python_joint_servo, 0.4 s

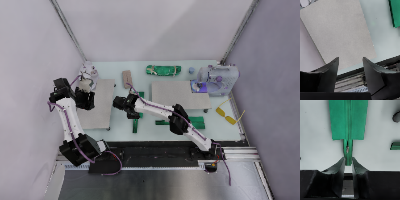R joints 66 139 133 -76 19 67, 214 135 85, 36 -1 -93, -2 -100 0, 16. L joints 28 71 74 -69 23 45, 238 388 216, 53 -17 -83, -35 -94 -3, 54. Camera -183 19 958, 51 2 -86, 0 -100 -2
right.servo_j([1.158, 2.422, 2.315, -1.324, 0.338, 1.165])
right.gripper.move(0.016)
left.servo_j([0.489, 1.235, 1.283, -1.200, 0.401, 0.779])
left.gripper.move(0.054)

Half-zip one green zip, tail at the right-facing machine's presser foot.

right.servo_j([1.171, 2.416, 2.250, -1.280, 0.351, 1.186])
left.servo_j([0.547, 1.219, 1.272, -1.272, 0.470, 0.890])
